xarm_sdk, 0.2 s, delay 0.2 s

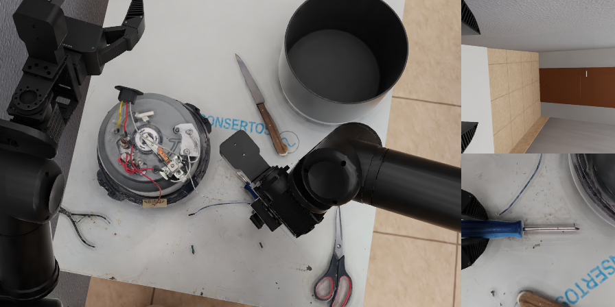R 332 -52 21, 6 7 -100, 76 -65 0, 21. L 581 231 290, 95 -14 -26, -15 -99 0, 94. Camera 206 -1 1023, 21 3 -98, 15 -99 0
right.set_servo_cartesian([332.3, -52.4, 21.3, -179.9, -5.2, 49.4])
right.set_gripper_position(186)
left.set_servo_cartesian([580.9, 230.7, 290.0, -179.1, -74.8, -9.3])
left.set_gripper_position(850)

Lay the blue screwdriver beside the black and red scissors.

right.set_servo_cartesian([331.6, -53.0, 41.7, -179.9, -5.2, 49.4])
right.set_gripper_position(0)
